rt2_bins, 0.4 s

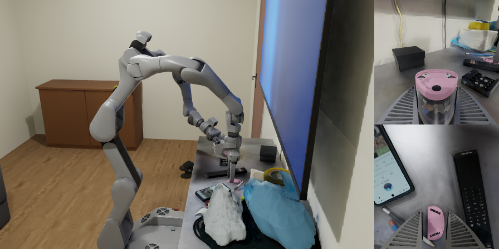R 516 -268 24, 0 0 -100, -17 98 0, 47. L 509 87 47, 72 -61 -34, -65 -76 1, 75. Base. Camera 454 -1831 887, -10 93 -34, 99 11 0

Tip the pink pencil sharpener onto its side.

0 127 127 125 127 128 128 152 128 128 128 128 128 128 110 128 128 128
